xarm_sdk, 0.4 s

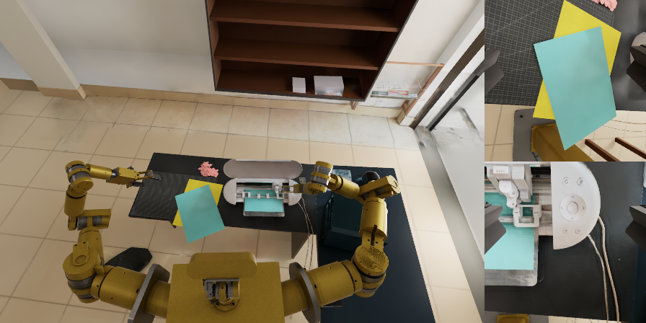R 464 -334 190, 45 -2 -89, -4 -100 0, 91. L 492 390 250, 32 -44 -84, 9 -87 49, 91. Camera -137 -40 1335, 56 -1 -83, -2 -100 0
right.set_servo_cartesian([464.1, -333.8, 189.6, 179.9, -26.8, -2.0])
right.set_gripper_position(846)
left.set_servo_cartesian([491.8, 390.0, 250.1, 149.6, -13.7, 13.8])
left.set_gripper_position(850)

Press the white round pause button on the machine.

right.set_servo_cartesian([476.5, -349.9, 166.5, 178.9, -22.1, 8.4])
left.set_servo_cartesian([476.6, 335.3, 226.9, 143.7, -12.1, 15.4])
left.set_gripper_position(202)
